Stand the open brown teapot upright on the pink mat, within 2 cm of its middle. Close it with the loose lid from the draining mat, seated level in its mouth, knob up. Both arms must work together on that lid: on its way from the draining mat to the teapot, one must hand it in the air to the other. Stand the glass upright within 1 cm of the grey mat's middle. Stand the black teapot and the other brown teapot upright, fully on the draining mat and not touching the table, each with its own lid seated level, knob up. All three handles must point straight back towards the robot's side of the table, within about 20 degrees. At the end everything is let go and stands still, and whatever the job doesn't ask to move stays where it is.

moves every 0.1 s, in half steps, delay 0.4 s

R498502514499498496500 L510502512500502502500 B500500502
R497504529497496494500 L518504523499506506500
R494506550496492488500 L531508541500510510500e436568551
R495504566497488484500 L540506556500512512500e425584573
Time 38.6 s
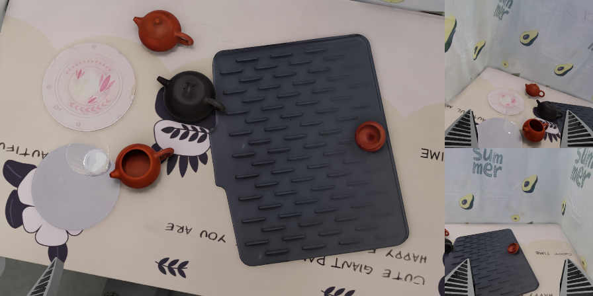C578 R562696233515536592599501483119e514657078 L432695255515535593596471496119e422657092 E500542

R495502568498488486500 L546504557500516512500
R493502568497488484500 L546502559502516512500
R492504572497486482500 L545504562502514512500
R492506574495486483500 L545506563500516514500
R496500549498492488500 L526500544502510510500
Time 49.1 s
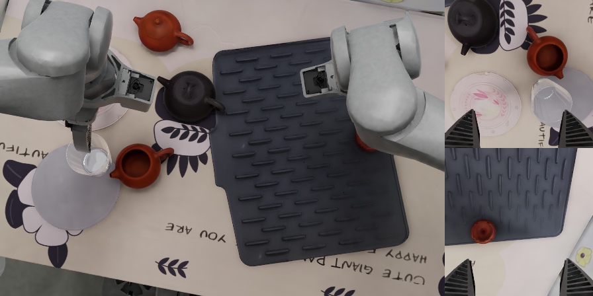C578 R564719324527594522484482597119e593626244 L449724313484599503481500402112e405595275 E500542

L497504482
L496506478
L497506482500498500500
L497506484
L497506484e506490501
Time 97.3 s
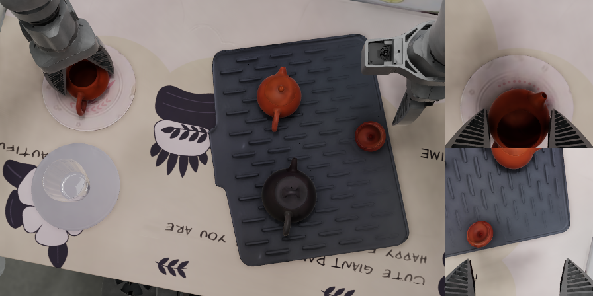C578 R575726326504599513503486599119e599621239 L439750338505600492590499543084e430613283 E500542

R491542453486478523477 L496490501
R489544449484476525486 L498480502
R487542454486478525489 L497460505
R488538459490482522500 L498450502
R491526471493488516500 L503458504
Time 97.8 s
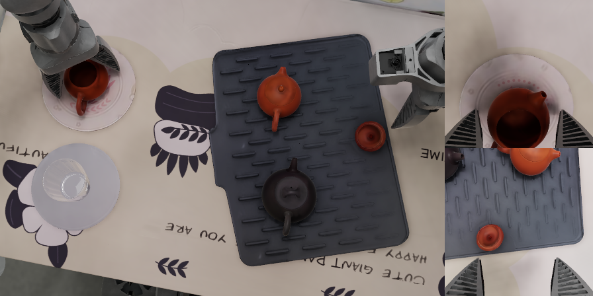C578 R574731322493599507494492600091e601624236 L439750337505600492590499543106e430612283 E500542

R492516481494494509500 L503464504
R492510489497496507500 L502470500
R494508491499496504500e497494507 L502472500
R495506493499498504500e497490507 L502476500
R496498503501498504500 L504480499
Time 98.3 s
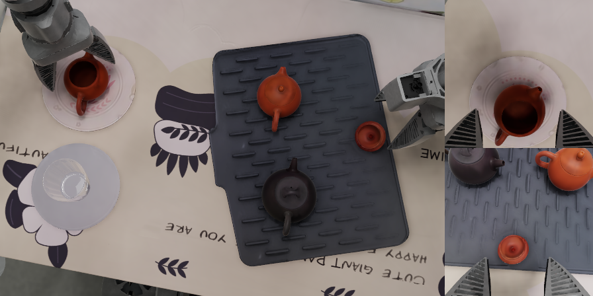C578 R572738313476597496479499598077e601631235 L438742338504600493590499543106e428606283 E500542

R496498503 L504484497
L504488497
R497502496 L504488497
R497502496 L504488497
R497502496e496488509 L504488497
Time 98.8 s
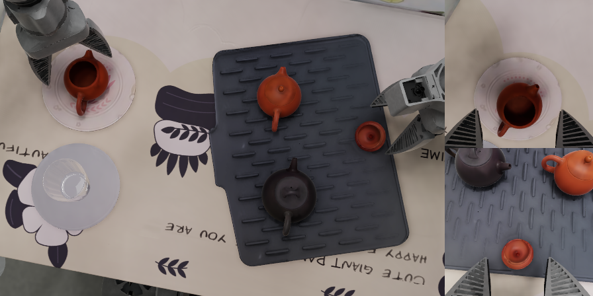C578 R571740311473596494477499597077e600631236 L438736339504600493590499543106e427602282 E500542

R500504498e496486509 L502492498
R500492512 L501496496
R500498502 L503498495
L504498497
hold
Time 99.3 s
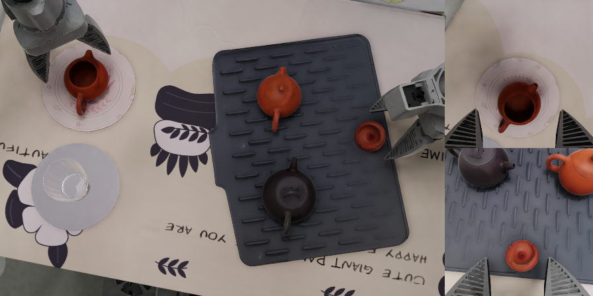C578 R571741310472596494477500597077e600630236 L438733339504600493590499543106e426600281 E500542

hold
hold
hold
hold
hold
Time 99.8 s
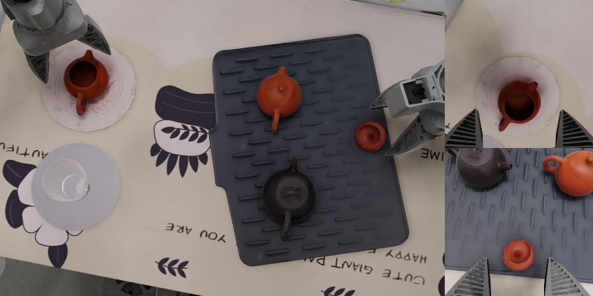C578 R571740311473596494477499597077e600629236 L438733339505600493590499543106e426599281 E500542

R498508500500494500500
R496514501498488500500
R491534496498484500500
R487546494498484500500
R488548492498490498500
R488542490
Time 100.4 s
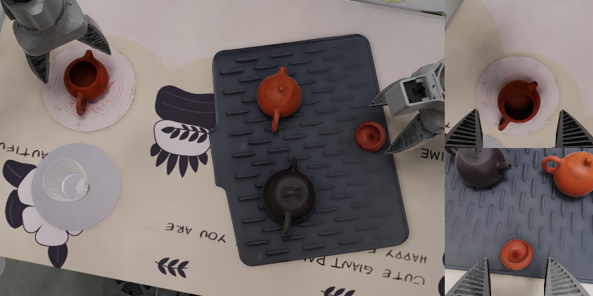C578 R571741312472596494475499597077e599630237 L439733339505600493590499543106e426599281 E500542

R493528493
R497520494
R499512496500498500495
R501508496500498500495
R502504498500498500491
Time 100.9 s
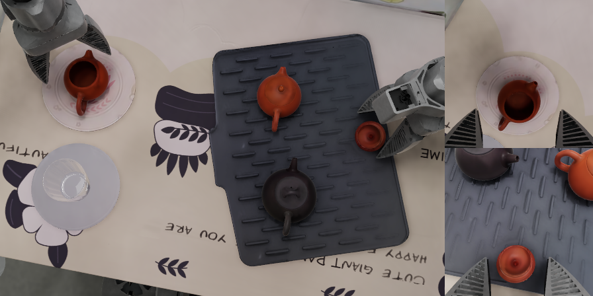C578 R569749311473596491467500595077e594636241 L439733339505600493590499543106e426599281 E500542

R502504498500500498491e500494502
R500504498500500498491e500492502
R498498502500500500491
R500498502500500500491
R500500498500500500491
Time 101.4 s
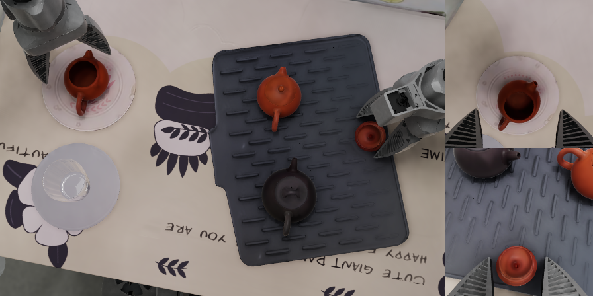C578 R568751310473596491467500594066e593637241 L439733339505600493590499543106e426599281 E500542

R497502496500500500491
R502502500500500500495
R502500500500500500495
R502494498500500500495
R499488496500500500506
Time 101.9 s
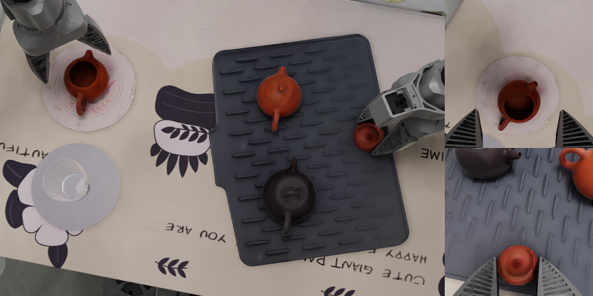C578 R568751310474596491466500594053e593637241 L439733339505600493590499543106e426599281 E500542

R502472502
R503462504
R505466503
R505476503
R504488501
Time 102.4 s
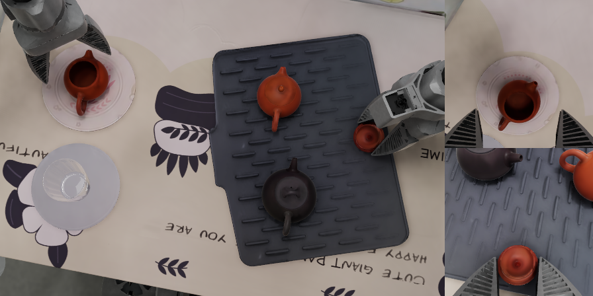C578 R568749310473596491466500594053e594635241 L439733339505600493590499543106e426599281 E500542

R502494502
hold
hold
hold
R490494500501500506500 L508498497498498498500
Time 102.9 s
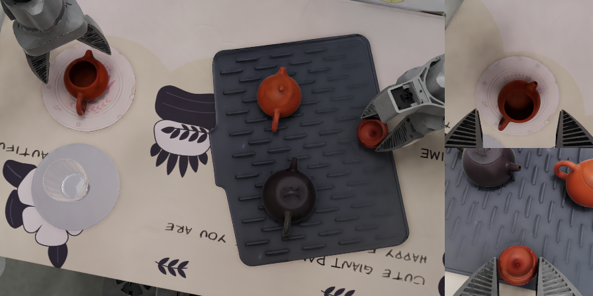C578 R568744310473596491466499594053e597631240 L439733339505600493590499543106e426599281 E500542

R477490498502500510500 L517494493497496494500
R453480497506500519500 L530488484495496487495
R432472496509502529500 L540484476495494483495
R451476499508502523500 L534486484495494487492
R451476499506502523500 L536484485495494485492
R435470500505502530500 L543482478493494483492
R448478493505502526500 L535484479493494485492
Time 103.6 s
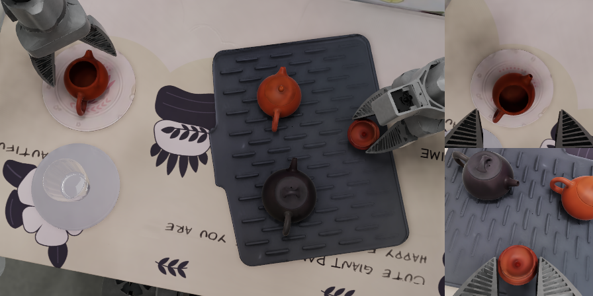C578 R562741309464593493467494594053e598631238 L443731336511599491589495546103e424599281 E500542

R450480491503504526500 L537482479493494483492
R436472494502506532500 L546480475492492481492
R454482494500504524500 L533486480494496487492
R460484493498506525500 L537484481493494485492
R446474492498508533500 L548478475492492479492
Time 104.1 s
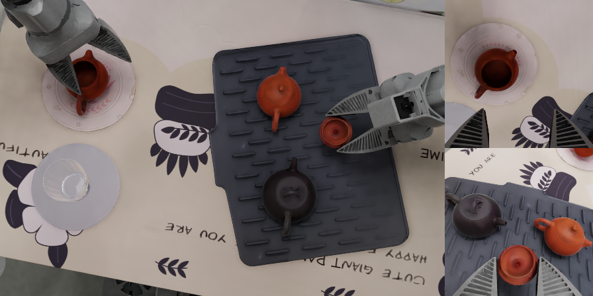C578 R549734309445583498472483595053e602633233 L452727332525596487584485552086e420598280 E500542

R443474486497510537500 L555478466489492476492
R448476485495512538500 L559476469489492476492
R455478486494514536500 L557478469487492476492
R457480486494516534500 L557480467485492476492
R461478487494518534500 L554482464486492478492
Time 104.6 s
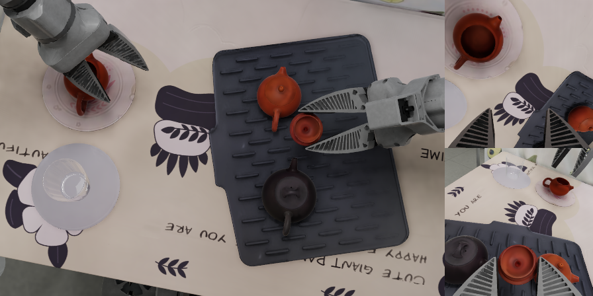C578 R535727308425566503484478596053e603640229 L463723327541590483577476559070e416598279 E500542

R463476488494518536500 L554482462486494478492
R470476489494518536500 L557478467487494476492
R471480487494518534500 L555480466485494476492
R473480487494520534500 L557480465485494476492e503520504
R475478488496522533500 L554482464486494478492e505520503
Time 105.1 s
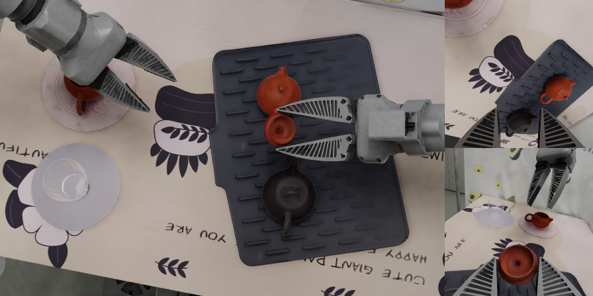C578 R524720306409540512504480598053e603649222 L478716320560577479566467568053e412601279 E500542

R480480489498520533500 L554482464486496480492
R482482491497518529500e491542461 L549482469487496482492
R484490489498512521500e490534469 L536488475489498486493
R489498486497510517500 L529492480492498487500
R493492493499510516500 L523492482492498489500
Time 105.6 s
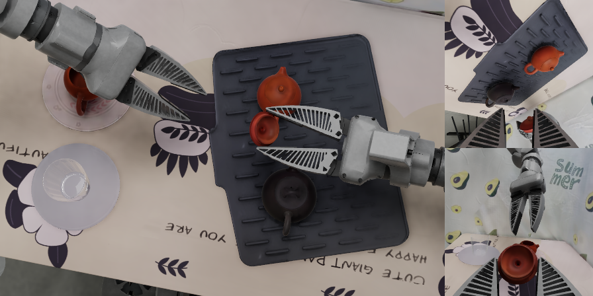C578 R518713304405512527526489596053e603657214 L492710313576560475554463576036e410606279 E500542

R491490496501508514500 L521494484494498491500
R493492497500506512500 L520494486495500493500
R494492499502506510500 L516494489495500493500
R495496497501504506500 L510498490
R498494498501504506500 L508498490497500496500
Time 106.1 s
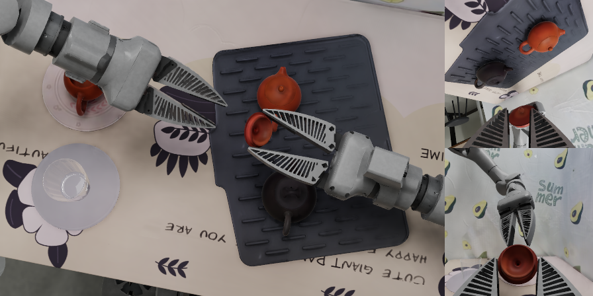C578 R515710303407496537537496593053e601664208 L500707308583549473547463580028e410610279 E500542

R498492500501504506500 L511496492
R496494501501504506500 L511496492497500494500
R496492501499504506500 L511496492
R498494500e494514487 L505500493
Re494514489 L503500495
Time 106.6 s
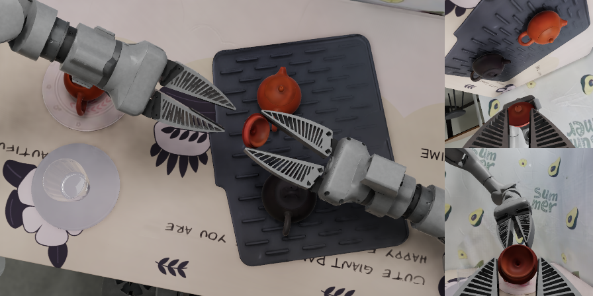C578 R514709302409490540541498591053e600666206 L503706307585545473545464582028e411612280 E500542

R499512492 L501500496
R497508492 L501500496
R497502496
R497502496
hold
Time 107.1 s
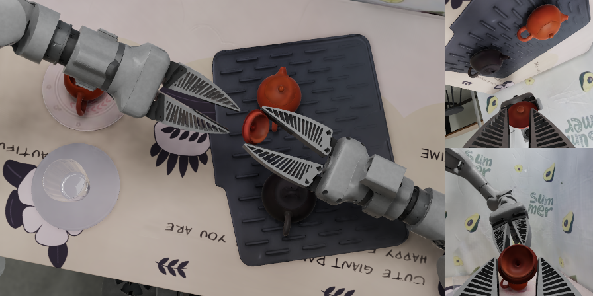C578 R514707303411487543543500590053e599668204 L504705306586543472544464582028e411613280 E500542

hold
hold
hold
L508500499497500492500
L514498497494502487500
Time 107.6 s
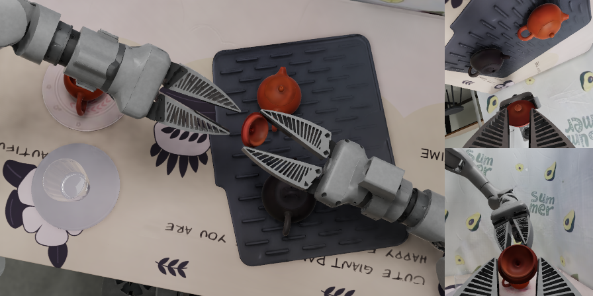C578 R513708302410488542543500590053e599668204 L505705305586543472544464582028e411614280 E500542

L515506491491504483500
L516510487491504483500
L514514485489502486500
L506512491493502493500
L504510491
L509504496500500498500
L511504494
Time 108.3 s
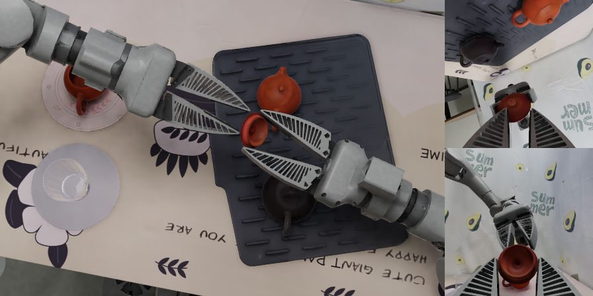C578 R513708302410488542543500590053e599668204 L509703305590530468542463583028e415624281 E500542

L511504492e495512497
R496496499 L511504492e493510497
R496496499 L507506493
R496496499 L503506495496500499495
R496496499 L501506496496500499495
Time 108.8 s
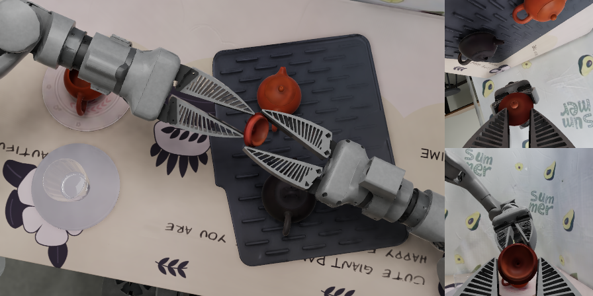C578 R514708302410488543543500590053e599668204 L510704304590528467542463583028e416628280 E500542

R498496498 L502506498498498500490
R498496498 L502504500500498500490
R495496497 L500502502500498500490
R495496497 L501500504500498500493
R495496497 L501500504500498500494
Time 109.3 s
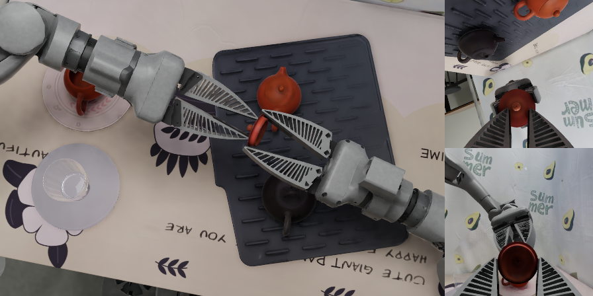C578 R514708302410488543543500590053e599668204 L512704303590527467542463583022e416630280 E500542

R495496497 L501498504500500500495
R495496497 L501500504498500500495
R497496496 L501500504498500500495
R497496496 L501500504500498498495
R497496496 L501502504500498498495
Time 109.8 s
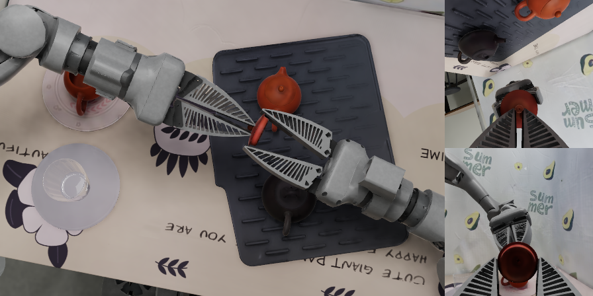C578 R514708303411488543543500590053e599668204 L512705302590527467541463583008e415629280 E500542

R497496496 L501502504500498500495
R497496496 L501502504498498500495
R497496496 L499502504498498500505
R495496497 L499502504
R495496497 L499502504
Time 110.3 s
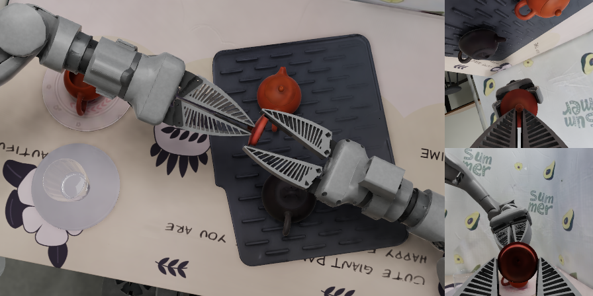C578 R514708303411488543543500590053e599668204 L512705302590527466542463583006e416630280 E500542

R497496496 L499502504
R497496496 L499502504
R497496496 L501502504500498500523
R497496496 L501502504500498500523
R495496497 L498504500498500500515
R498494500 L495506495
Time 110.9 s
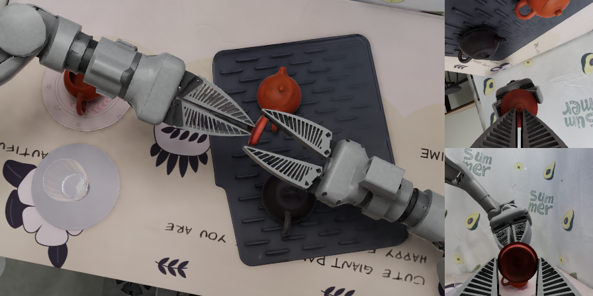C578 R514708302411488543543500590053e599668204 L512705302590527466542463583005e416630280 E500542

R498496502 L497508494
R500496502 L497506494
R500496502 L497506494
R500496502 L495508497
R500496502 L493512497
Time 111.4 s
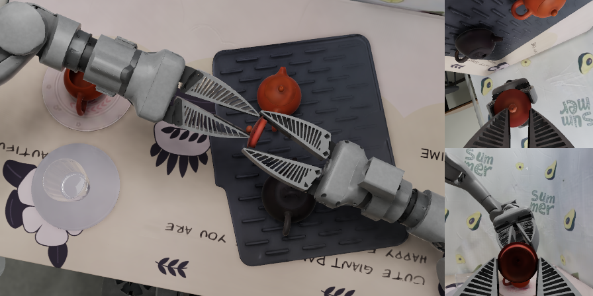C578 R513708302410488542543500590053e599668204 L512704304591526467541463584026e416630280 E500542

R500496502 L494514501
L495510505
L492510503
L492508501
L494508501
L494508503
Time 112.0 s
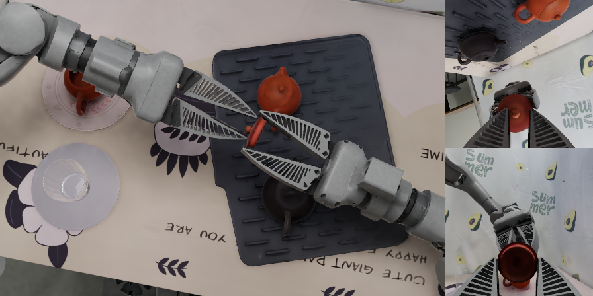C578 R513708302410488542542500591053e599668204 L511706304591527467541464584026e416631280 E500542

L496504501
Le491500498
hold
L497506496
L497508494
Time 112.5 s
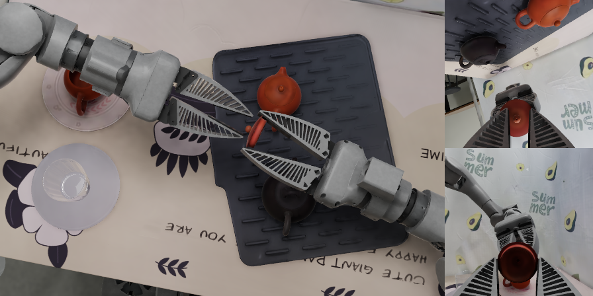C578 R513708302410488542542500591053e599668204 L510708304591527467541464584026e417634280 E500542

L497506496
L497504496
hold
hold
hold
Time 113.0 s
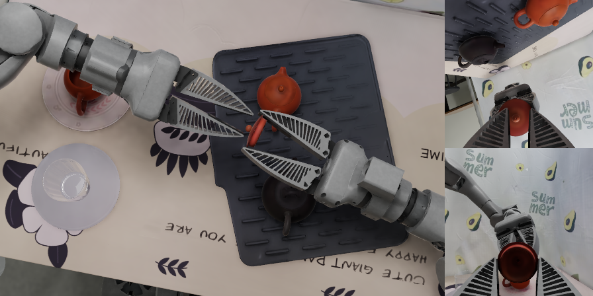C578 R513708302410488542543500590053e599668204 L510707305591526467541464584026e417634279 E500542

L502500500
L504500497
L507498495
L509498494
L508496497
L506498497
L504498497
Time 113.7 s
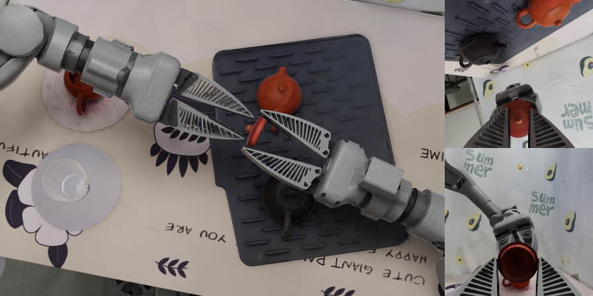C578 R513708302410488542543500590053e599668204 L510708304591526467541464584026e416634279 E500542

L504498497502500502495
L502498498502500500495
L502496500500500500490
L502498500500500500490
L502498500500500500491
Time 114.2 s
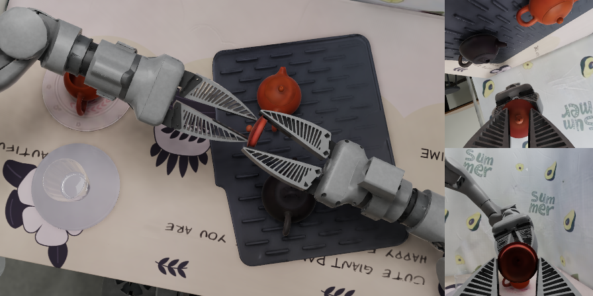C578 R513708302410488542543500590053e599668204 L511708303591526467541464584026e416633279 E500542

L502498500500500500493
L502498500500500500494
L502498498500500500495
L502498498500500498495
L502498498500502498495
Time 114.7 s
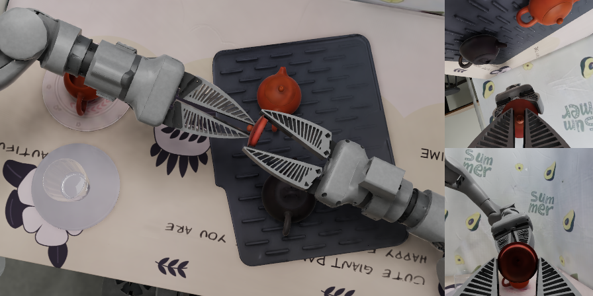C578 R514708302410488543543500590053e599668204 L511708303591527467541464584012e416632280 E500542

L502500498500502500495
L502500498500500500505
hold
hold
hold
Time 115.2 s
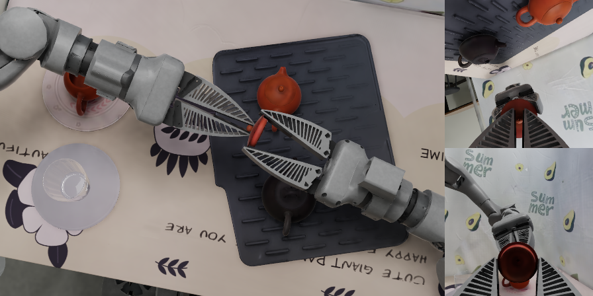C578 R513708302410488543543500590053e599668204 L511708303591527467541464584009e416633280 E500542

hold
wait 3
R498500500502500500527
R498500500502500500527
R500502498500500500517
hold
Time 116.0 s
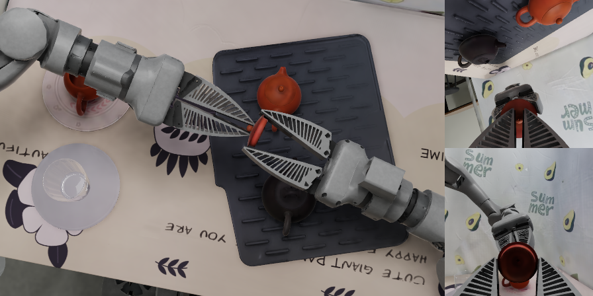C578 R514708302410488543543500590053e599668204 L511708303591527468541464584009e416632280 E500542

hold
hold
hold
hold
hold
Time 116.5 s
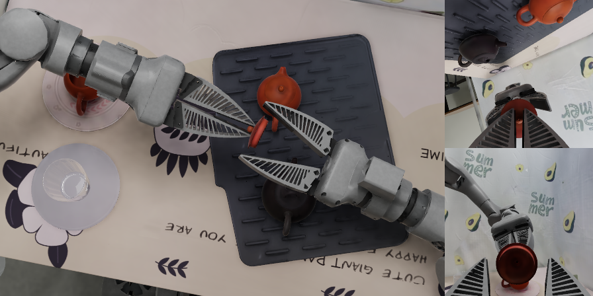C578 R513707302410487543543499590079e599668204 L512707303591527467541464584009e416632280 E500542

R506500497
R511500496
R524502489 L492500503
R536502487 L485500507500500502500
R542502486 L467502520504498509500
R543502488 L449504530508498519500
R531500494 L437504536511498526500
R518500499 L437500542514498530500
R510498500e500504488 L456494535510496521500
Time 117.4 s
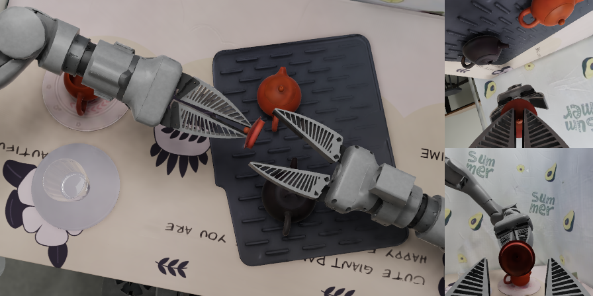C578 R518708299410488542542499591079e600668202 L509708303590529467542464583009e415631280 E500542

R506498501e500506488 L456494535510496521500
R501508494 L443508531511498528500
R499504496 L457500532510498523500
L458498534510498523500
L443510533511498528500
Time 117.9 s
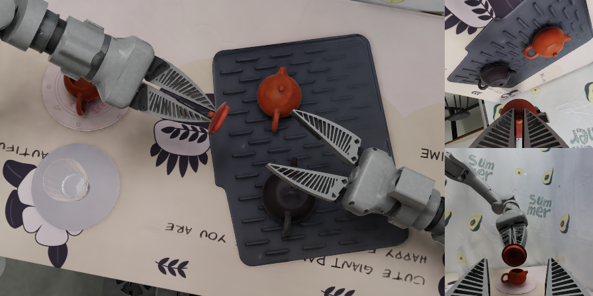C578 R524707299411487543543499590079e600668200 L495711310582550471549467581009e409617279 E500542

L455502531510498523500
L457502530510500521500e516452497
L443512531511500526500e520450496
L459504532512500522500
L459504530512500522500
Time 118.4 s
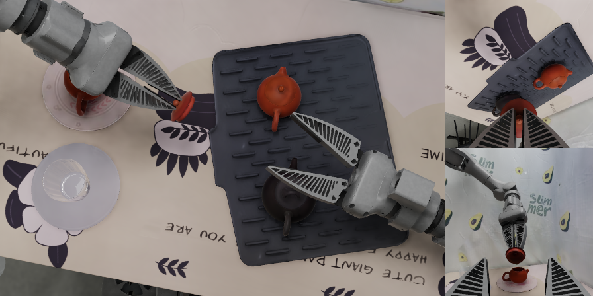C578 R524708298410487543543499590079e600669199 L482714316568570477555473579009e407604277 E500542

L444516529511500528500
L456510526510498523500
L456512528510500523500
L445520531511500528500
L456516526508500523500
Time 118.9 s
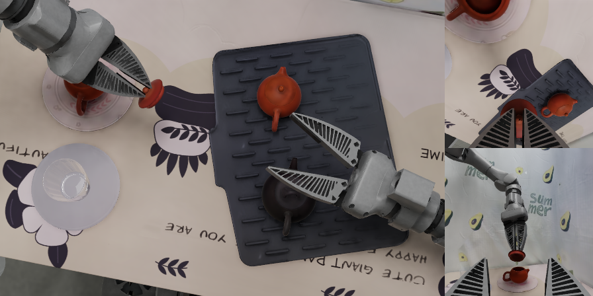C578 R524708298410487542543499590079e600669199 L468718323551585484561478576009e410594276 E500542

L456516524508500523500e506486497
L442524527511500528500e508488499
L453518523508500523500
L457518522508500521500
L455520521508500521500
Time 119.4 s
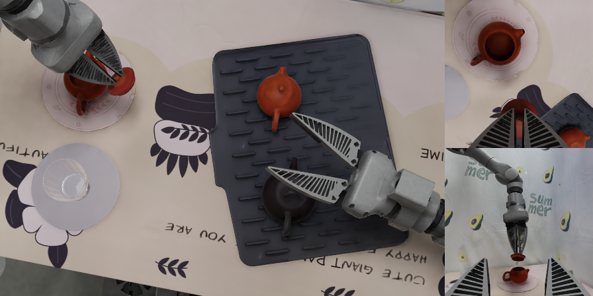C578 R524708298410487542543499590079e600669199 L456722330531595491565485575009e414588276 E500542

L462520517508500519500
L474514513506500513500e500502502
L481516508504500509500e494508503
L486520501501500508500
L487524498499500506500
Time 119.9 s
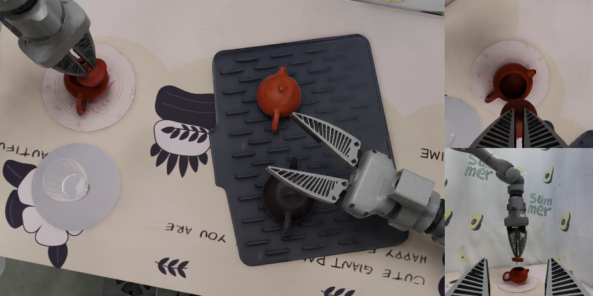C578 R524708298410487542543499590079e600669199 L444727335512599499567493574009e417586276 E500542

L492518499501500504500
L492516501
L494514499501500504500
L496514499
Re498504490 L498514498e492514503
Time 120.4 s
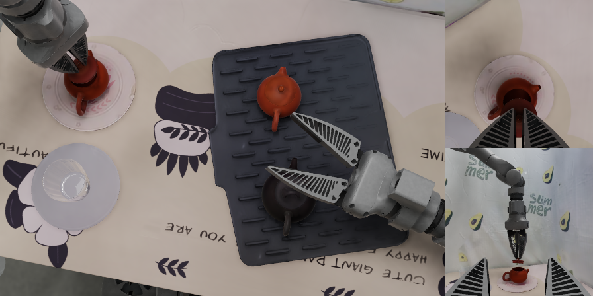C578 R524708298410487542543499590079e600669199 L440730338504600502568496573009e418587277 E500542

Re498504490 L498516498e488516502
R494510489 L495514495
R495504495 L497508494
hold
hold
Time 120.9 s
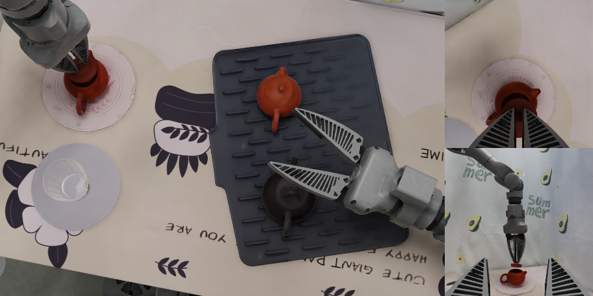C578 R524707299411487543544499590079e600669199 L439733339502600503569496573009e419589277 E500542

L500504498
L500504498
hold
hold
hold
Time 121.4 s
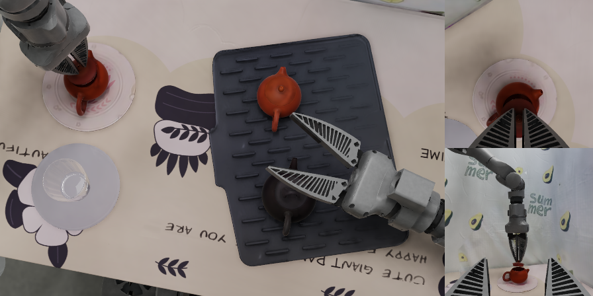C578 R524708298410487542543499590079e600669198 L439734338502600503568496573009e418590277 E500542

L498504500500500500509
L496506503
L495510505
L495512505
L497510505
L499508506
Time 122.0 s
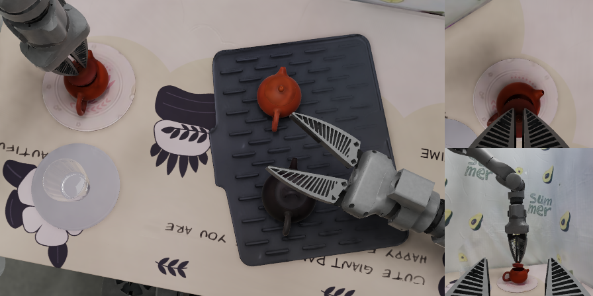C578 R524708298410487543543499590079e600670198 L438734338502600503568497573009e418590278 E500542

L499506504
L500506502
L502508502
L504510501
L504510499
